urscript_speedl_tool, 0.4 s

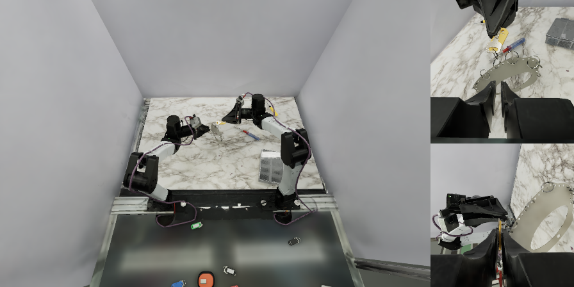R 52 735 575, -97 18 16, 21 97 13, 3. L -39 757 528, 93 9 36, 35 13 -93, 6. Camera 952, 0 87 50, 100 0 0

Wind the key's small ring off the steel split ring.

speedl(in_tool([0.001, 0.001, 0.001, 0.00, 0.00, 0.01]), a=5) # right
rq_move(255) # right
speedl(in_tool([0.002, 0.001, 0.000, 0.00, 0.00, 0.00]), a=5) # left
rq_move(237) # left
